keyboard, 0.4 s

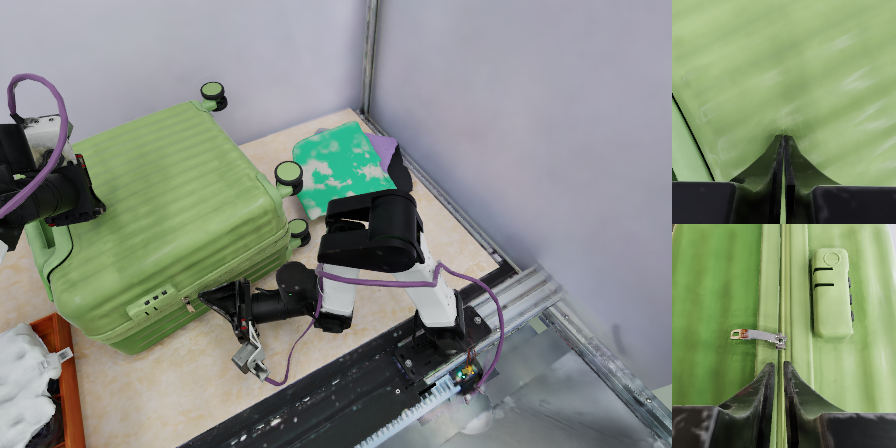R -244 634 296, -98 2 -18, -2 -100 0, 8. L -415 485 406, -12 63 77, 98 -4 19, 0. Camera 753, 0 80 60, 100 0 0

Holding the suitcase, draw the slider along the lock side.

R> a7 r1 w7 x1 L> d1 f1
